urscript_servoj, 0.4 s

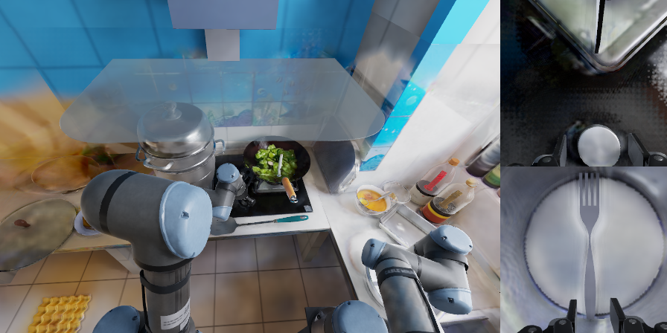R joints -116 -61 -149 -60 90 63, 151 -530 291, -1 0 -100, -100 0 1, 34. L joints -106 -114 -119 -18 82 21, 516 -20 239, 26 -22 -94, -63 -78 0, 60. Camera -73 -4 1109, 68 -4 -73, -3 -100 3
servoj([-2.0289, -1.0723, -2.5988, -1.0439, 1.5718, 1.1037]) # right
rq_move(157) # right
servoj([-1.8533, -1.9888, -2.0824, -0.3197, 1.4379, 0.3717]) # left
rq_move(80) # left

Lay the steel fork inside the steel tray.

servoj([-2.0483, -1.2852, -2.7010, -0.7293, 1.5718, 1.0843]) # right
rq_move(156) # right
